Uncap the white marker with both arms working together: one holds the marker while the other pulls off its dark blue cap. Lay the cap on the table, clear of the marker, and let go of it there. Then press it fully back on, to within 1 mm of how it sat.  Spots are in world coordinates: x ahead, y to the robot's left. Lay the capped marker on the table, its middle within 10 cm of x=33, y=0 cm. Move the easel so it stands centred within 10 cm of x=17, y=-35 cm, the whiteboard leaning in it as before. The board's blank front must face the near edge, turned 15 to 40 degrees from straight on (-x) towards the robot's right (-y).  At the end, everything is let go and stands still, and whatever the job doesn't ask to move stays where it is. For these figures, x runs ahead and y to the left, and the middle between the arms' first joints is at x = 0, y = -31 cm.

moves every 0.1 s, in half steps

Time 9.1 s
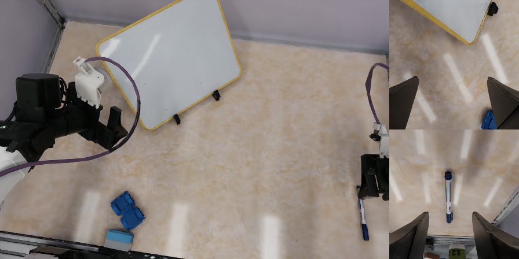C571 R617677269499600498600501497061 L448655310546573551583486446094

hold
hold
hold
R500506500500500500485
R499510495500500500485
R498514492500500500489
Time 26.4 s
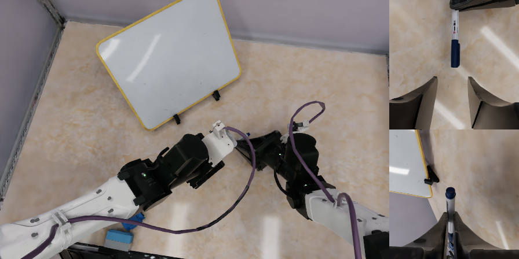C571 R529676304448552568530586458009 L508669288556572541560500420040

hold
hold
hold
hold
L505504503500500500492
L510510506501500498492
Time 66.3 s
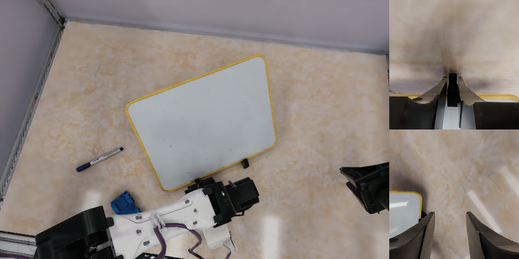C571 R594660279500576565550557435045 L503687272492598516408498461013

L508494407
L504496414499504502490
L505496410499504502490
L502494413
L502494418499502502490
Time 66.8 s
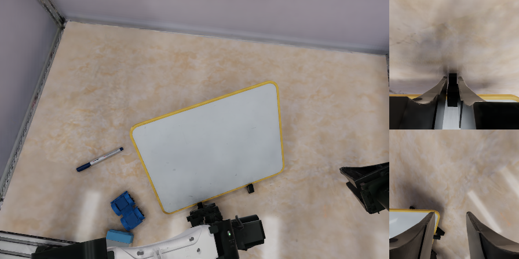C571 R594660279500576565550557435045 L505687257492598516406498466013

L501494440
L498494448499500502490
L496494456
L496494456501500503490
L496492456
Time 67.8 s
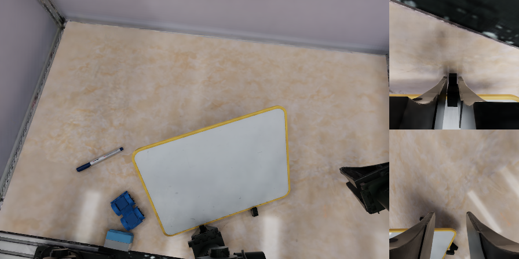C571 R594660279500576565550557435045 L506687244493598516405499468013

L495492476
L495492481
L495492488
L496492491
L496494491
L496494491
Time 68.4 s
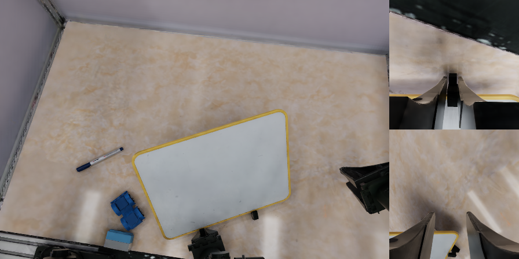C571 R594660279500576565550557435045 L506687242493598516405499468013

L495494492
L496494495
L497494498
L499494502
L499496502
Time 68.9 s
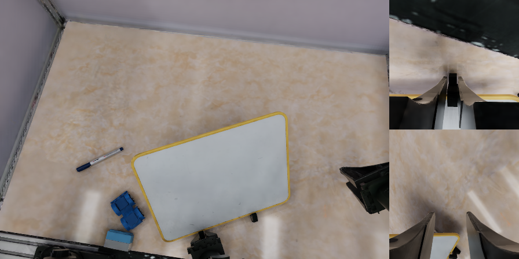C571 R594660279500576565550557435045 L506687241492598516405498469013

L500496504
L501496503
L501496503
L502496504
L502498504
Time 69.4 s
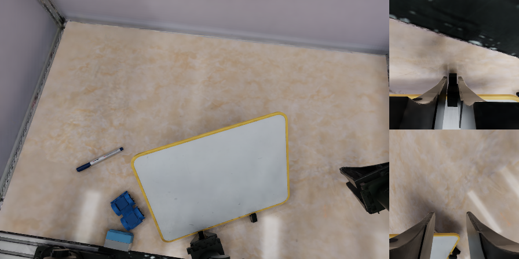C571 R594660279500576565550557435045 L505687240492598516405497469013

L502500504
L503500502
L503500502
L503500502
L503500502
L503500502
L503500502
L503500502
L503500502
L503500502
L503500502501502498540
L503500502501502498540
L503500502501502498538
L504500500499502497505
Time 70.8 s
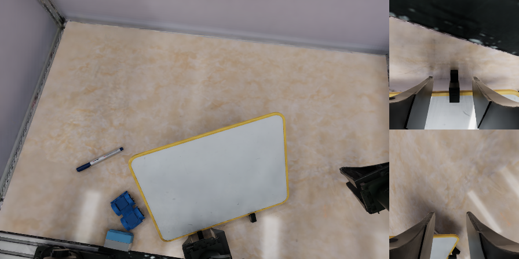C571 R594660279500576565550557435045 L505686241491598516405497469053

hold
hold
hold
L503504499
L504490489
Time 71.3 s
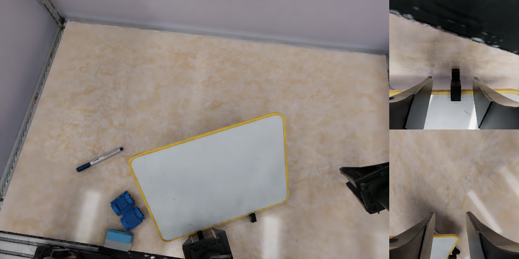C571 R594660279500576565550557435045 L506686241493598516405498469054

L506474478
L507450472
L510426467
L506412466
L498406468
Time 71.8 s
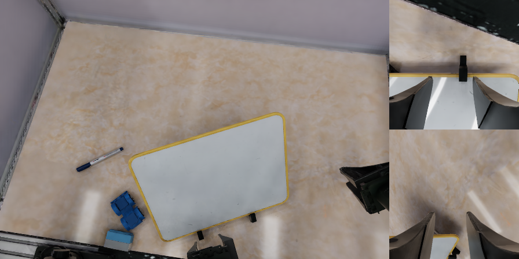C571 R594660279500576565550557435045 L510676237497599517404502471054

L487436478499496509500
L480466486500496512500
L476492493500496512500
L479502492498498511500
L488502493500498507500
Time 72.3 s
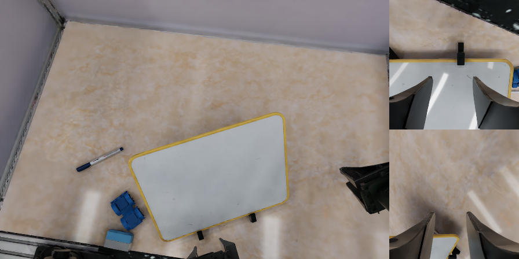C571 R594660279500576565550557435045 L509669236495598517405500470054

L491502492
L492502493
L497502494
L499502497
L503504499
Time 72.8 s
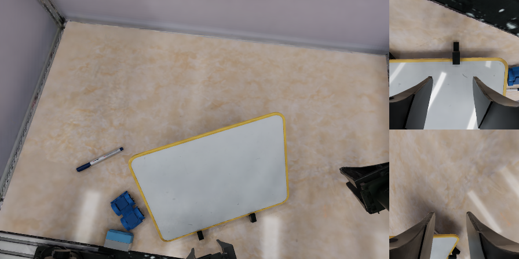C571 R594660279500576565550557435045 L508669235493598517405498469054

L503504499
L503504499
L500506500
L500506500
L500506500
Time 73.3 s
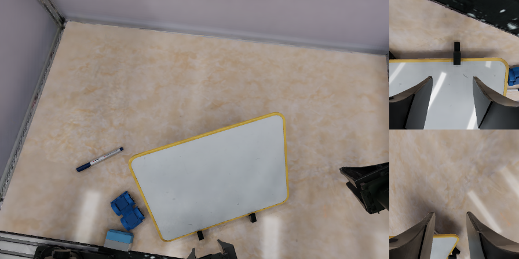C571 R594660279500576565550557435045 L508669235493598517405498469054

L500504500
hold
hold
hold
hold
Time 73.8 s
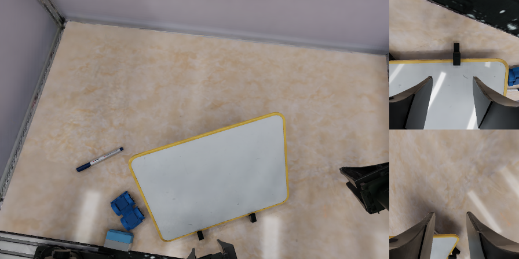C571 R594660279500576565550557435045 L508669235492598517405498469054

hold
hold
hold
hold
hold
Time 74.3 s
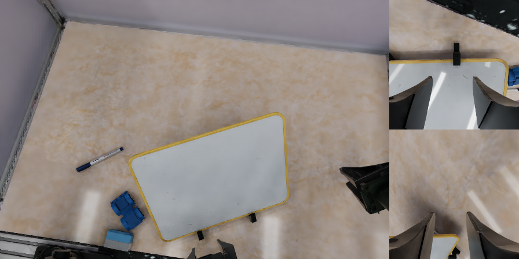C571 R594660279500576565550557435045 L508669235492598517405498469054

hold
hold
hold
hold
hold
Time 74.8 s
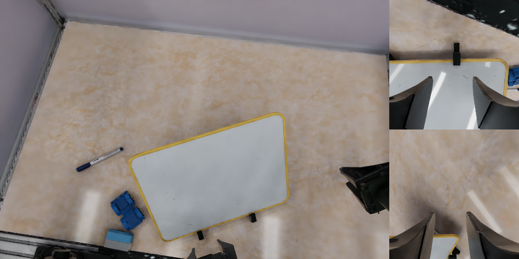C571 R594660279500576565550557435045 L508669235492598517405498469054

done
